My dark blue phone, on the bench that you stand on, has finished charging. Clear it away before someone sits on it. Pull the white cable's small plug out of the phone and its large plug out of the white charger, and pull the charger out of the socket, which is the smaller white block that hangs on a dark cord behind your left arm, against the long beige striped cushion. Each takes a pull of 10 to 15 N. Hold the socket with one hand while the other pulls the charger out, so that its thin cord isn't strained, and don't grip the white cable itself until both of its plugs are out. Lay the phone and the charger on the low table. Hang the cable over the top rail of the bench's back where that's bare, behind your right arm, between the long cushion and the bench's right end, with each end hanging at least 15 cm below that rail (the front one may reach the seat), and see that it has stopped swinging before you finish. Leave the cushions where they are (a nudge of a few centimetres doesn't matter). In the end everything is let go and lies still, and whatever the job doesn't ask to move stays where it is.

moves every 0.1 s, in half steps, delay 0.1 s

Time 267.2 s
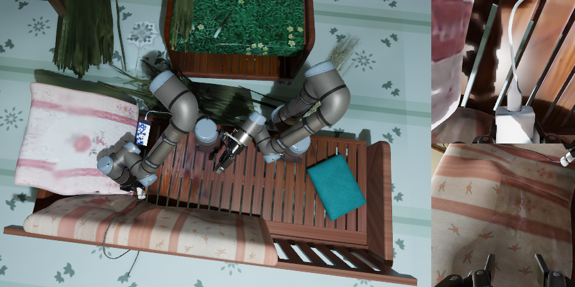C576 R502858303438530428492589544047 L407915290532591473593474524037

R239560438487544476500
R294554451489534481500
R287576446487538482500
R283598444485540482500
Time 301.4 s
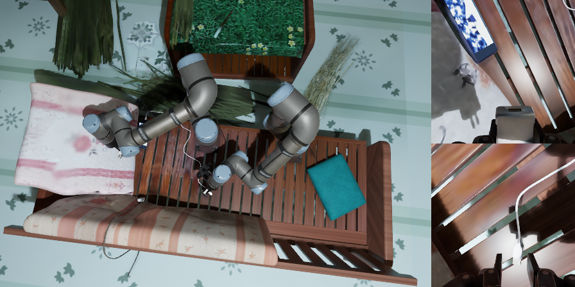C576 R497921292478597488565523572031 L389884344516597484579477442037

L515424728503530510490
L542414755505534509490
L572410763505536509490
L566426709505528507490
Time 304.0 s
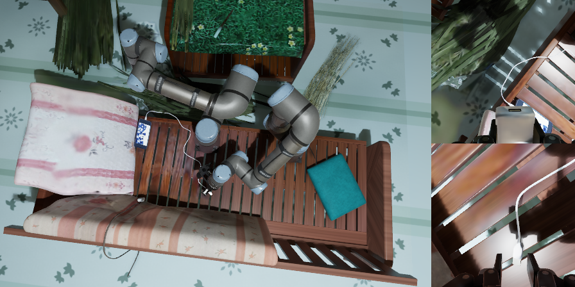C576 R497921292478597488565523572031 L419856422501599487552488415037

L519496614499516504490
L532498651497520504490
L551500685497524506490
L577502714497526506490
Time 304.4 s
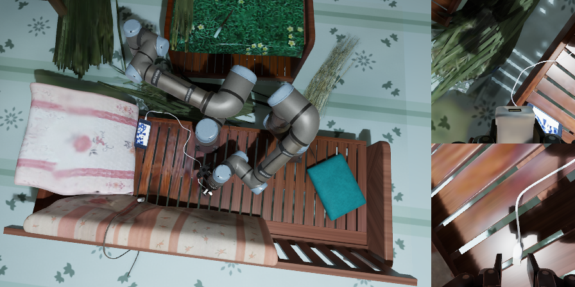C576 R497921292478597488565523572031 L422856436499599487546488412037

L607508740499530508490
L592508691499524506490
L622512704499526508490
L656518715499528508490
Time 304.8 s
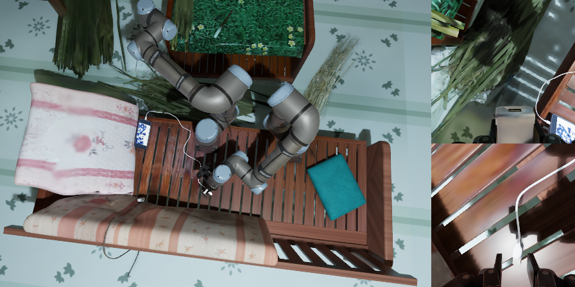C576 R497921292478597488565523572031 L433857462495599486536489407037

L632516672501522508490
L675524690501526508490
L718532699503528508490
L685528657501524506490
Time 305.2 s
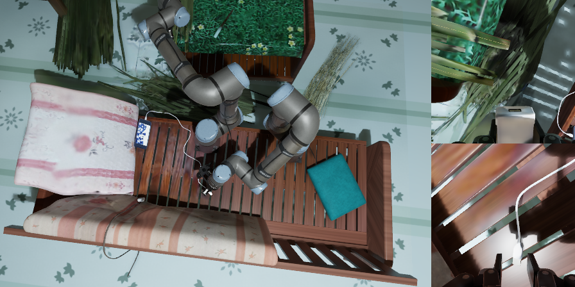C576 R497921292478597488565523572031 L451859485490599487527490404037

L732534665503526508490
L677528617503520506490
L729536625503524508490
L677528589503518506490
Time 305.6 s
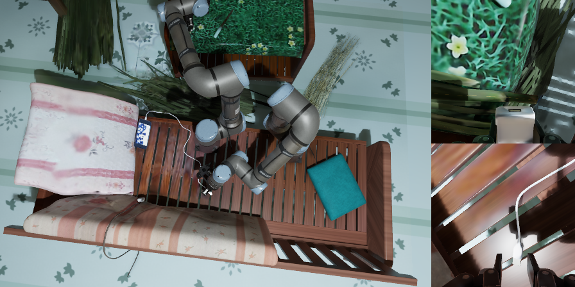C576 R497921292478597488565523572031 L476862503486599490517492402037

L735538598505522505490
L785548593505524505490
L738540573505520505490
L779548561505524505490
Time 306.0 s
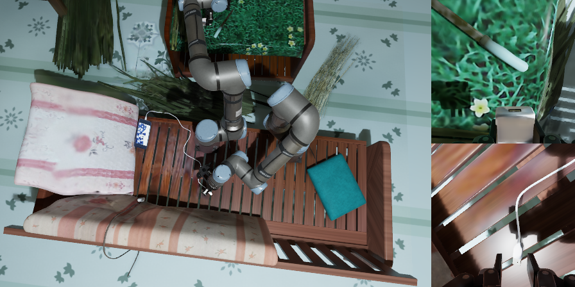C576 R497921292478597488565523572031 L505867515483598493508494400037

L707538539504518503490
L742544528505520505490
L768550514507520505490
L719542507504516503490
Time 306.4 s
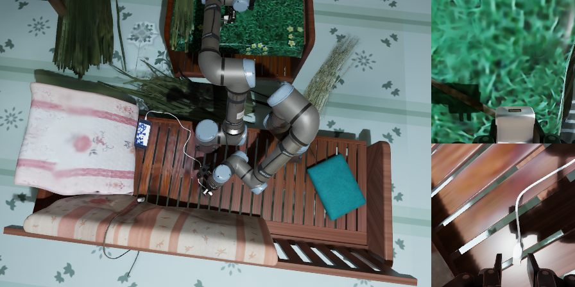C576 R497921292478597488565523572031 L533872520481598496500496400037

L735546493504518503490
L730546481504518503490
L724546472504518503490
L700542469504516501490
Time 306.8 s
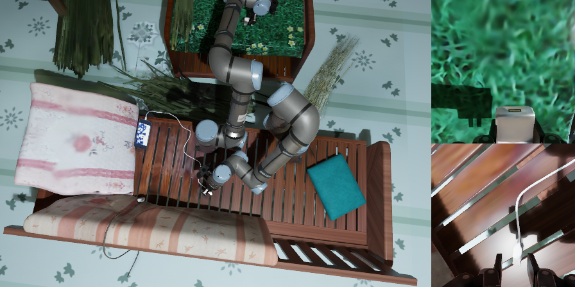C576 R497921292478597488565523572031 L561877519480598500492498400037

L654534471504512501490
L600524480502508502490
L559514488
L529508494
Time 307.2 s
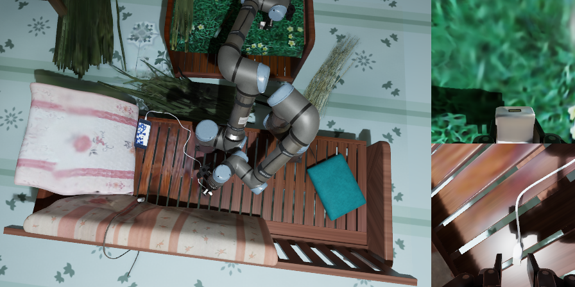C576 R497921292478597488565523572031 L579881516479598502488500401037

L514506498
L506504499
hold
hold
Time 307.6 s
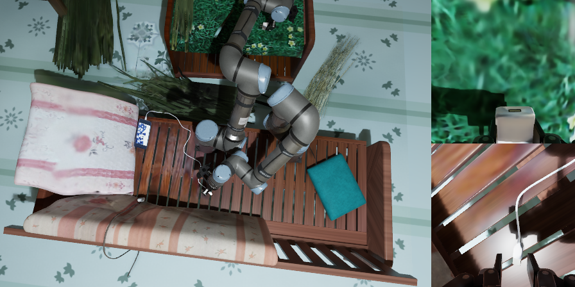C576 R497921292478597488565523572031 L581881516479598503487500401037

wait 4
L500506500
L500512500
L500518500
L500518500
L500518500
L500518500
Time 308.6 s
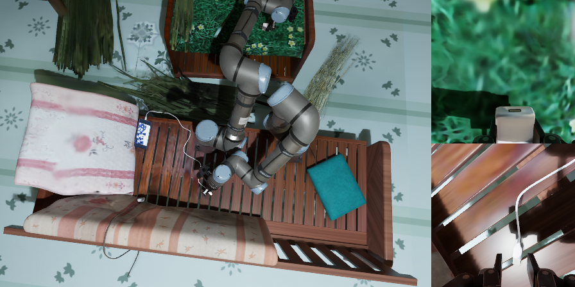C576 R497921292478597488565523572031 L581883516479598502487500401037

L500518500
L500518500
L500518500
L500516500
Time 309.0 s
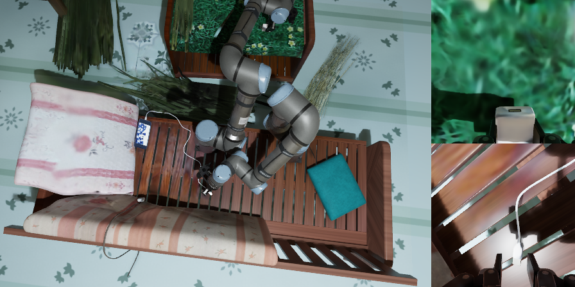C576 R497921292478597488565523572031 L581885516479598502487500401037

L500514500
L500514500
L500512498
L500512498
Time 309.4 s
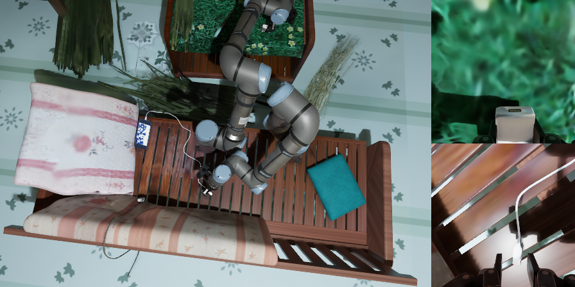C576 R497921292478597488565523572031 L581886516479598502487500401037

L500510498
L500510500
L500510500
L500510500
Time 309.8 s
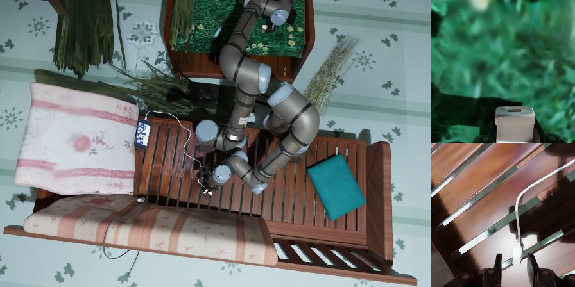C576 R497921292478597488565523572031 L581888516479598502487500401037

L500510500
L500510500
L500510500
L500510500
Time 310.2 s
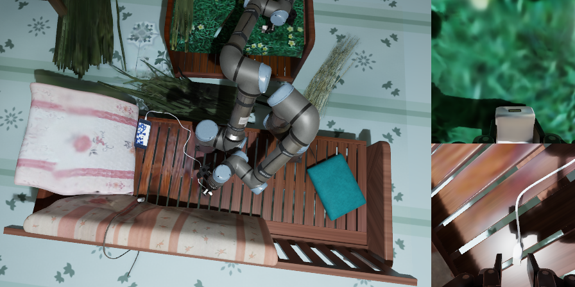C576 R497921292478597488565523572031 L581888516479598502487500401037

L500510498
L500508498
L500506498
hold
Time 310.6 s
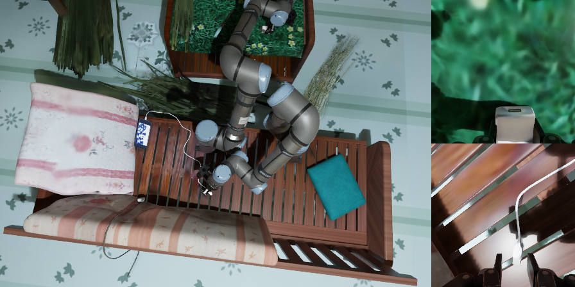C576 R497921292478597488565523572031 L581889516479598502487500401037

hold
hold
L500502500500500500517
L500502500500500500517
L500502500500500500517
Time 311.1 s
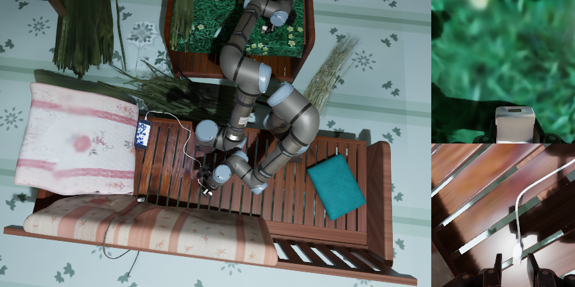C576 R497921292478597488565523572031 L581889516479598503487500401037

L500502500500500500517
L500502500500500500516
hold
hold
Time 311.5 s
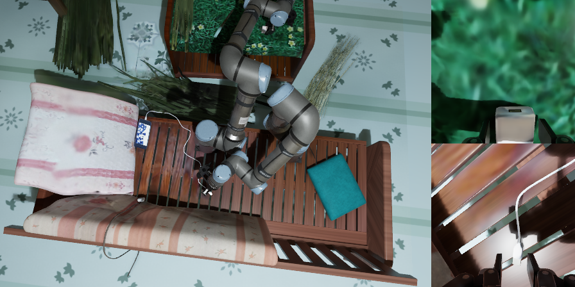C576 R497921292478597488565523572031 L581889516479598503487500401054

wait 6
L500492500500500498507
L500484500500500498507
L500472500500500498517
L500460500500500500517
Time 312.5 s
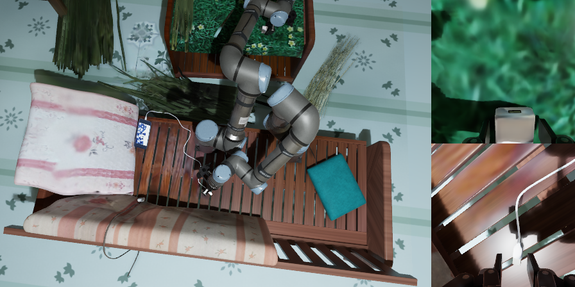C576 R497921292478597488565523572031 L581889516479598502487499401059

L500460500502498500512
L500456500502500500520
L500454500502500500513
L500460500502500500510
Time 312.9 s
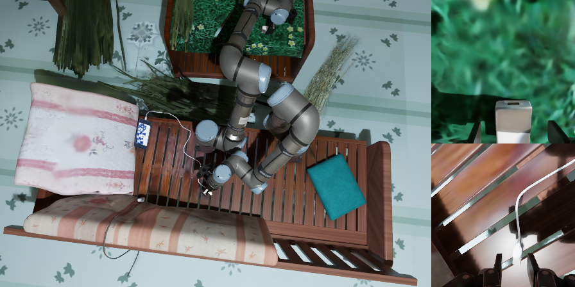C576 R497921292478597488565523572031 L581885516479598502487500401071

L500462500500500500517
L500462500500500500510
L500470500500500500507
L500478500500500500507
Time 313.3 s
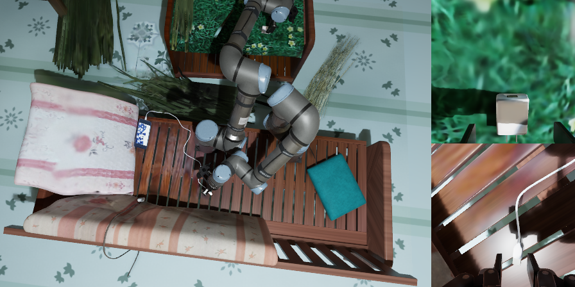C576 R497921292478597488565523572031 L581881516479598502487500401085

L500484500
L500488500
L500492500
L500494500
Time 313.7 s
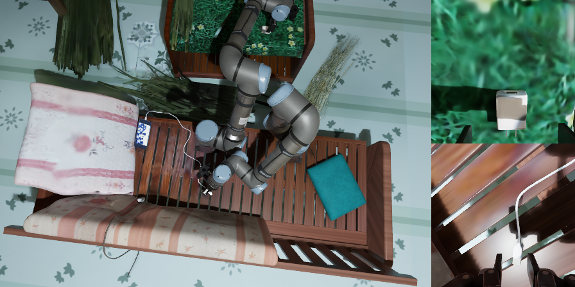C576 R497921292478597488565523572031 L581880516479598502487499401088

hold
hold
hold
hold
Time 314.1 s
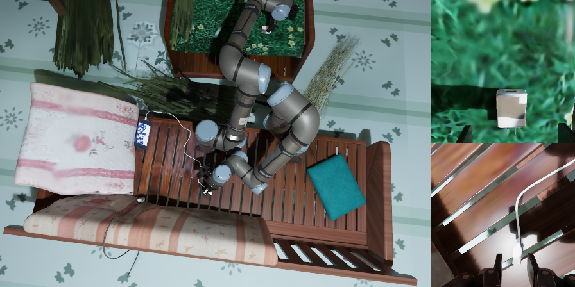C576 R497921292478597488565523572031 L581879516479598502487500401088

hold
L490502501500496500500
L460496505500490498500
L417488511500478498500
L359478517499462496500
L302470514497446494500
L247462506497430492500
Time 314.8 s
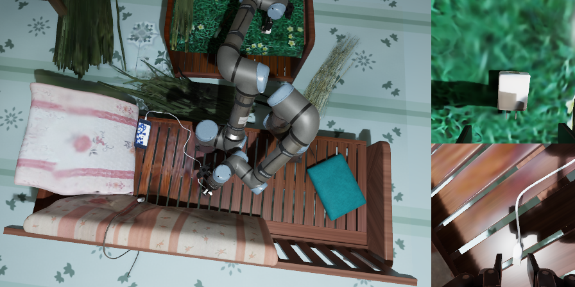C576 R497921292478597488565523572031 L569877517480598500498500400088

L290468500497442494500
L258464484497432492500
L231462464497422492500
L279470465497436494500
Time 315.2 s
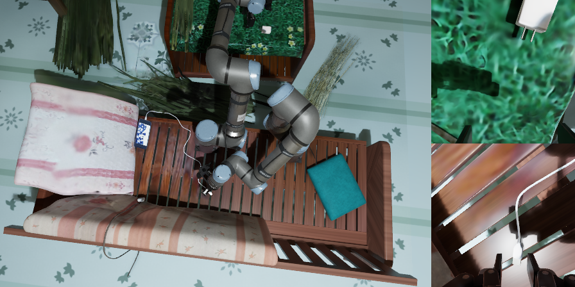C576 R497921292478597488565523572031 L541873517483598494525499403088

L246466441497422492500
L224466412497410490500
L277472421497426492500
L255472390499412492500
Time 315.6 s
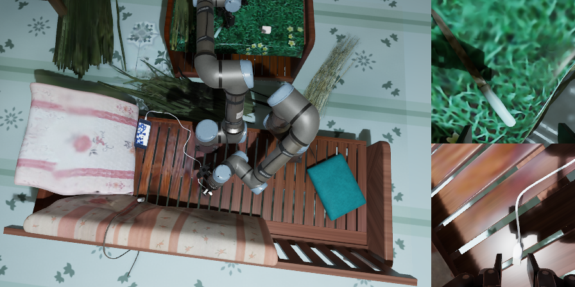C576 R497921292478597488565523572031 L509868510489599489556496417088

L247472358499402490500
L300480380499420492500
L290480351499408490500
L297484326499400490500
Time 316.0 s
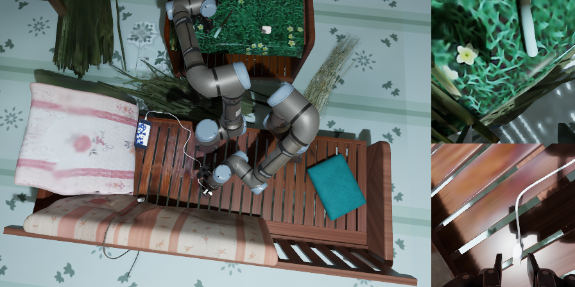C576 R497921292478597488565523572031 L482865496497599486581494442088

L343490356497420492500
L344492333499410490500
L358496317499404490500
L364500298498394488500
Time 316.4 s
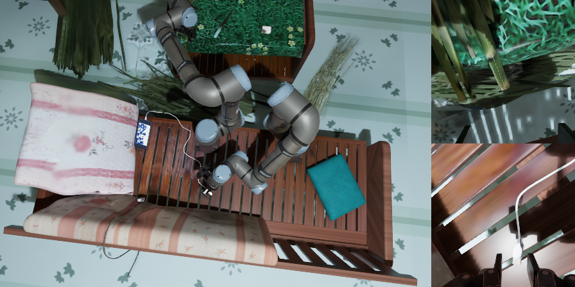C576 R497921292478597488565523572031 L461863477506599486596490475088

L379506290498390488500
L402510295498390488500
L426514312498398488500
L448516336501408490500
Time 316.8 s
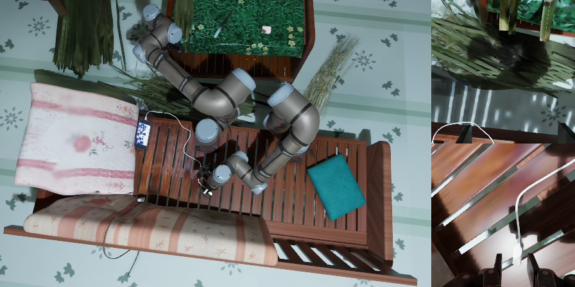C576 R497921292478597488565523572031 L446864452516598491597486520088

L465516363501422492500
L479516392501436492500
L488514425501454494500
L494510452499470496500
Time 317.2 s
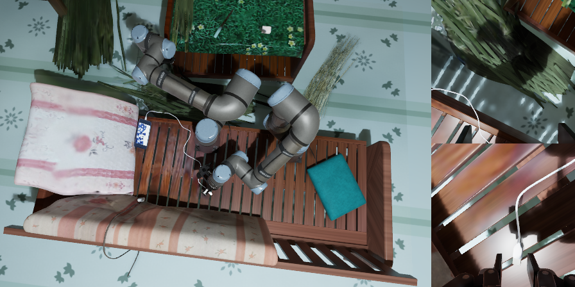C576 R497921292478597488565523572031 L442866436521598497585483549088

L499506474500482498500
L500504486500492498500
L501502494
hold
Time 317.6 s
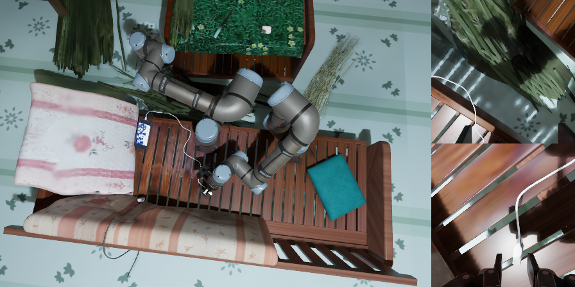C576 R497921292478597488565523572031 L442866433522598499582482555088

hold
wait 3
L496504499500496500500
L485514494502488498500
L470532484504474497500
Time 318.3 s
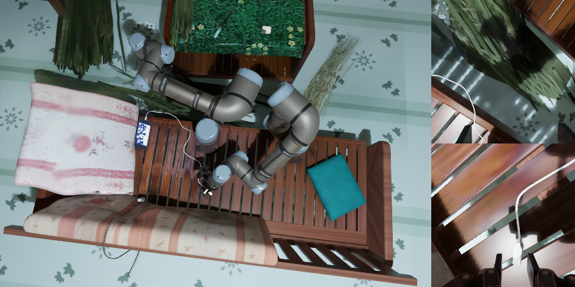C576 R497921292478597488565523572031 L442866432523597499581482556088

L450552470507456495500
L431574455511438492500
L415594439513420490500
L405610422517404488500
